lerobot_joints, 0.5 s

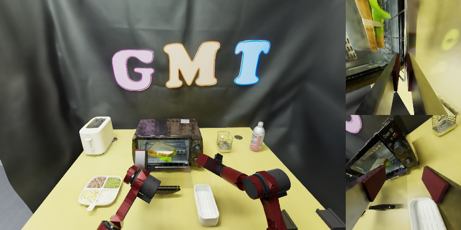R joints 132 -96 -101 -99 4 78 38, 649 -141 158, 86 23 -45, -6 -84 -54, 59. L joints -110 -119 124 -90 41 77 60, 708 137 86, 80 1 -60, -60 0 -80, 10. Torso joints 469. Base. Camera 85 1 640, 91 0 -41, 0 -100 -1
{"right_j1.pos": 131.7, "right_j2.pos": -95.7, "right_j3.pos": -101.0, "right_j4.pos": -99.0, "right_j5.pos": 4.1, "right_j6.pos": 77.5, "right_j7.pos": 38.0, "right_grip.pos": 64, "left_j1.pos": -110.4, "left_j2.pos": -118.6, "left_j3.pos": 123.6, "left_j4.pos": -89.9, "left_j5.pos": 41.2, "left_j6.pos": 77.3, "left_j7.pos": 60.0, "left_grip.pos": 10, "t1.pos": 469.4, "forward.pos": 0.0, "left.pos": 0.0, "turn_left.pos": 0.0}

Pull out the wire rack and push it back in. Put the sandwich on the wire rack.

{"right_j1.pos": 133.3, "right_j2.pos": -79.9, "right_j3.pos": -114.0, "right_j4.pos": -102.0, "right_j5.pos": 10.7, "right_j6.pos": 68.9, "right_j7.pos": 13.9, "right_grip.pos": 61, "left_j1.pos": -117.4, "left_j2.pos": -117.8, "left_j3.pos": 119.2, "left_j4.pos": -79.6, "left_j5.pos": 37.9, "left_j6.pos": 72.2, "left_j7.pos": 57.7, "left_grip.pos": 0, "t1.pos": 469.4, "forward.pos": 0.0, "left.pos": 0.0, "turn_left.pos": 0.0}
